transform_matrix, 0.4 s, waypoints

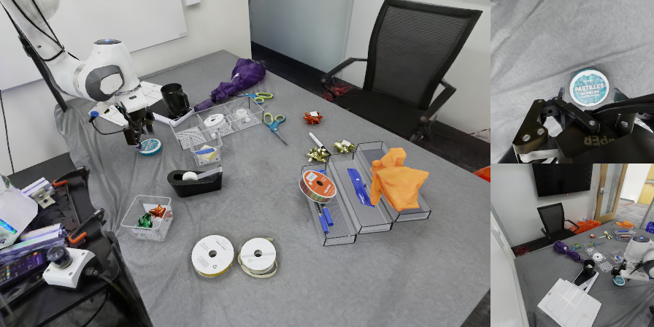R 414 114 36, 0 1 -100, 73 68 0, 87. Camera 271 -752 633, 39 63 -67, 81 -58 -7
matrix: -0.685 0.729 -0.002 0.414 0.729 0.685 0.006 0.114 0.006 0.003 -1.000 0.036; gripper: 0.087

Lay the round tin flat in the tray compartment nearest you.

matrix: -0.683 0.730 0.002 0.420 0.730 0.683 0.002 0.116 0.000 0.002 -1.000 0.007; gripper: 0.088
